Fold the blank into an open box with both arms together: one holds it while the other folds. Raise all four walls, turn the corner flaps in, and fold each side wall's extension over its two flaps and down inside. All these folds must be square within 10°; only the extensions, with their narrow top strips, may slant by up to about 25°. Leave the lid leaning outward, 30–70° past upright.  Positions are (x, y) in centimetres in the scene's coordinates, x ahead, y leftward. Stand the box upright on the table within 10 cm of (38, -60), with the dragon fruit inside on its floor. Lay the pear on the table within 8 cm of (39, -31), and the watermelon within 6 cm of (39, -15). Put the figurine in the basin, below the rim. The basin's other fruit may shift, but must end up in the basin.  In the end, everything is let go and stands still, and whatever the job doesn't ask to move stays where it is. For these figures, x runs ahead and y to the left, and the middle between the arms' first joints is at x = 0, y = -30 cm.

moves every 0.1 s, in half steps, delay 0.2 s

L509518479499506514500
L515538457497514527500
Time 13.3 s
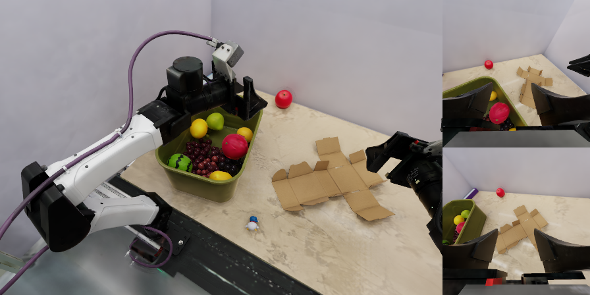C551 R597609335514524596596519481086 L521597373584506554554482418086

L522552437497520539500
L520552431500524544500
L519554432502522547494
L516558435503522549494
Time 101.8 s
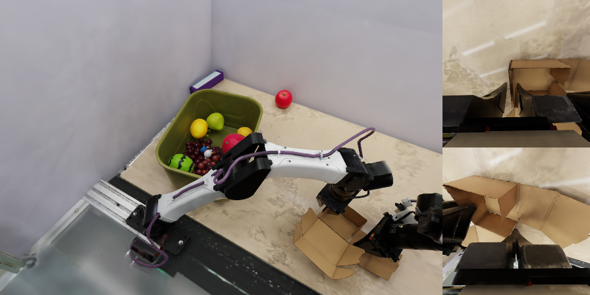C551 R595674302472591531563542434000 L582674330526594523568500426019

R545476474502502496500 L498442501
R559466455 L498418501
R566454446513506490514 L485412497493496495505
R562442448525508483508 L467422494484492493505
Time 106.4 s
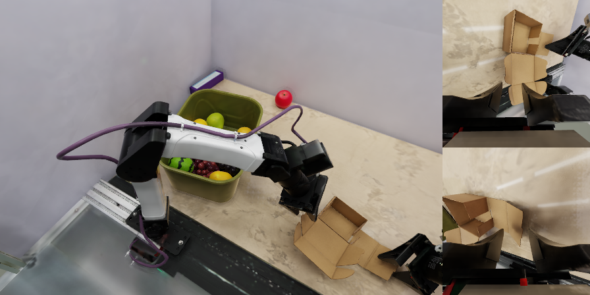C551 R614677291487585552561548437059 L557651314557582501571452449039

R499484514503506494492 L525540504502500499492
R501478511503506494492 L516526504502500499492
R504482507503506494492 L509516504502500499492
R505490504501504495492 L506514503503500501492
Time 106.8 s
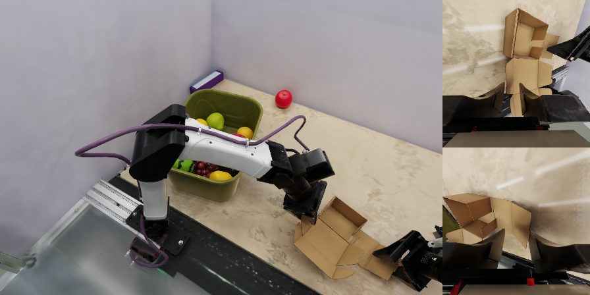C551 R612677293487585552560548436052 L560658314556583501571452449029

R504494502500504496492 L504516502501500502492
R501494502501502497492 L502516503502500503492
R501494502501502497492 L501516502502500503492
R502494503501502497492 L499514503502500503493
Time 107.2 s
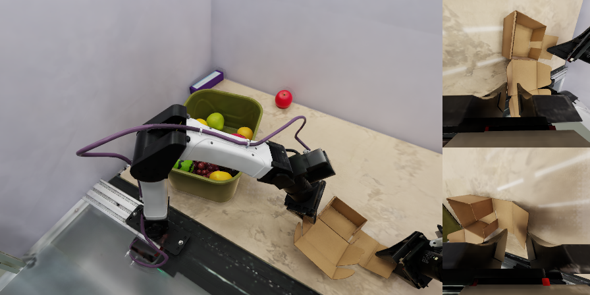C551 R613676293489584552560548436039 L561658314557582501571451449016

R502494503501502497492 L499508503501500502494
R502494503501502497492 L499502503503500501495
R501494502501502497492 L499500503502500499495
R501496502501502497492 L499500503502500499495
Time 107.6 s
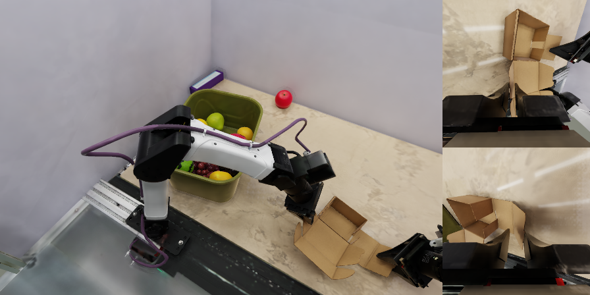C551 R613676293489585552560547436029 L561660314556583501571452449006

R501498502499500498492
R500502500500500500492
R500504500500500500492
R500502500500500500492 L497500499501500502506
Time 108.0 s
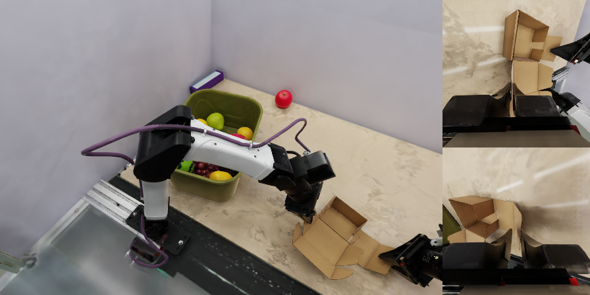C551 R613675294491584553560547436019 L562660315557582501571452449001

R500502500500500500493
R500502500500500500495
R500502500500500500495
R500502500500500500495
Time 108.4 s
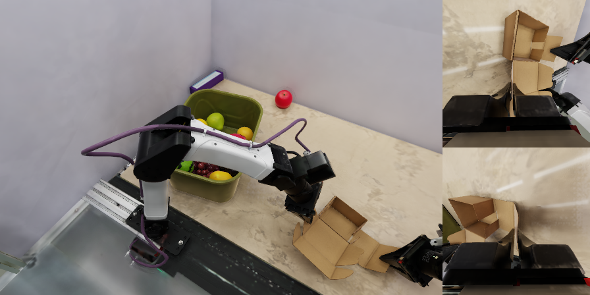C551 R613675294491584553560547435007 L562660315557582501571452449002

hold
hold
hold
hold
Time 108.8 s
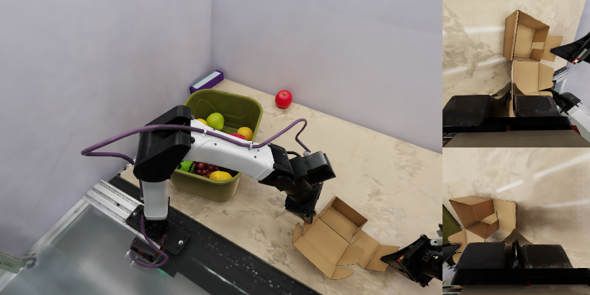C551 R613675294491584553560547435001 L562660314557582501571452449002

R496480505492500493506
R492458509485500486500
R483438519479500480500
R478422526478502478500
R470426529475504480500
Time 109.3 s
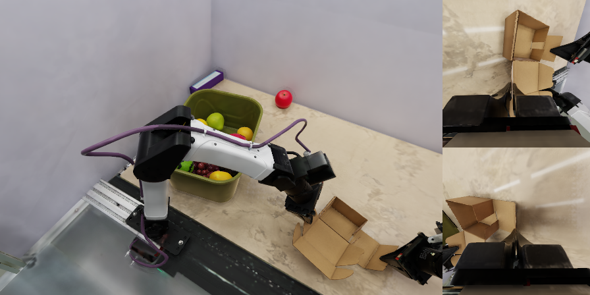C551 R612674295494587549563541434001 L562660315557582502571452449002

R465438527474508483500
R475460512478510490500
R477474508478512490500 L503496501
R481484506478512490500 L503496501
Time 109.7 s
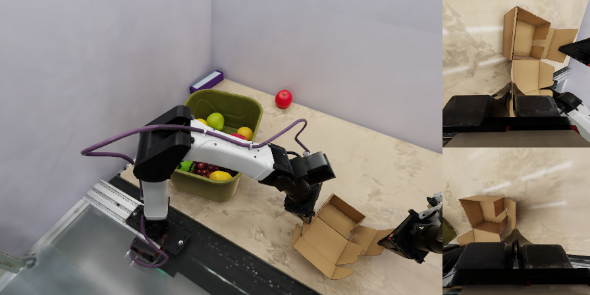C551 R607663302503591542569528434001 L561660315556583502572453449002

R479484512477510488500 L504496500
R484484509483508491500 L504496500
R489490504484508493500 L504496500
R491492501484508493500 L504496500
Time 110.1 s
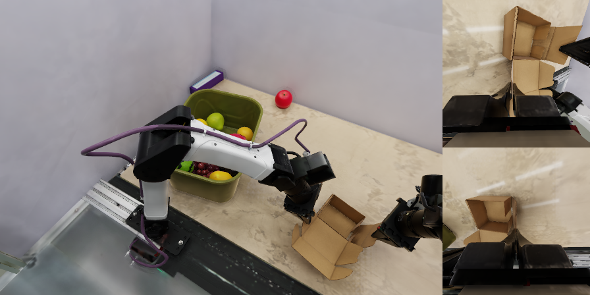C551 R603660305509593535570519431001 L561660315555583502572453448002

R490492503484508493500 L504496500
R489492504487508494500 L504496500
R492494502487508494500 L504496500
R492494502487508494500 L504496500
